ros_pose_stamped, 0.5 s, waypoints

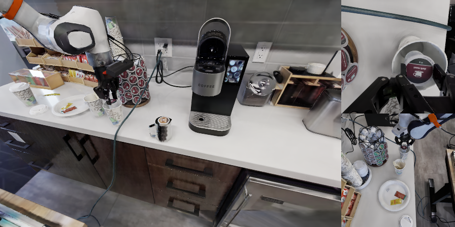R 518 -154 134, -1 1 -100, -100 1 1, 44. Camera 68 -581 473, 76 24 -60, 29 -96 -1
pose: {position: {x: 0.5182, y: -0.1541, z: 0.1344}, orientation: {x: -0.704, y: 0.710, z: 0.008, w: 0.002}}
gripper: {position: 0.0438}

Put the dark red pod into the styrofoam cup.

pose: {position: {x: 0.5150, y: -0.1531, z: 0.1103}, orientation: {x: -0.706, y: 0.708, z: 0.002, w: 0.000}}
gripper: {position: 0.0333}
